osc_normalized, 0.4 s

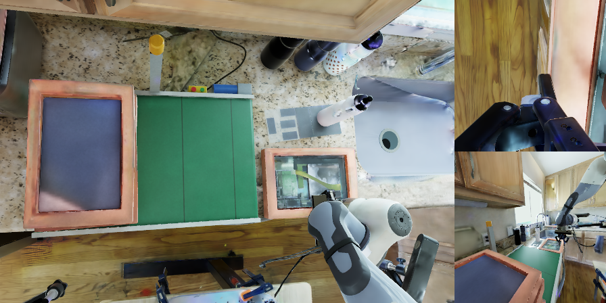R 374 -316 43, -1 0 -100, 100 0 -1, 36. Camera 452 199 934, 13 -25 -96, -4 -97 24

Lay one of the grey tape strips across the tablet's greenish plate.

[0.105, 0.022, 0.209, -0.001, 0.002, 0.175, 0.09]
